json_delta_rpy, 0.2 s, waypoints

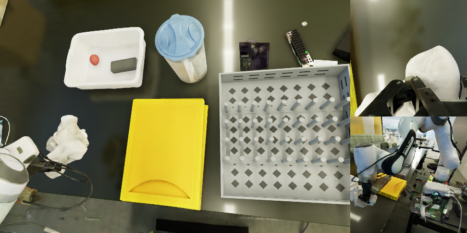R 455 410 203, 2 4 -100, -1 100 4, 41. Camera 453 -195 906, 25 24 -94, 6 -97 -24

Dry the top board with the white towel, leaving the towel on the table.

{"arm": {"position": {"x": 13.0, "y": 39.7, "z": -92.6}, "rotation": {"roll": -2.1, "pitch": 1.3, "yaw": -0.5}, "grip": 0.02}}
